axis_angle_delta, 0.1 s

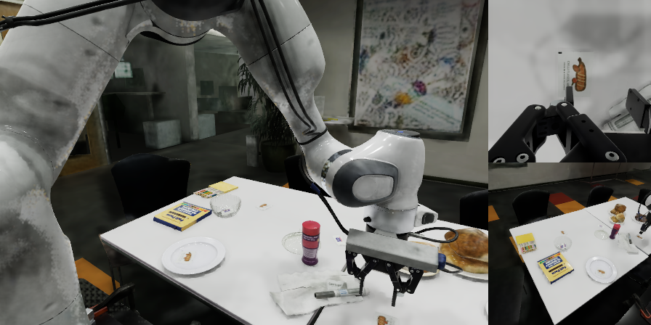R 449 -388 68, -1 2 -100, -4 100 2, 58. Camera -108 -440 509, 79 54 -28, 56 -83 -3

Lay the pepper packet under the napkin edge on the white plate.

position: 0.0 -1.8 -0.6; rotation: -0.19 0.08 0.98 1.1; gripper: 5.8
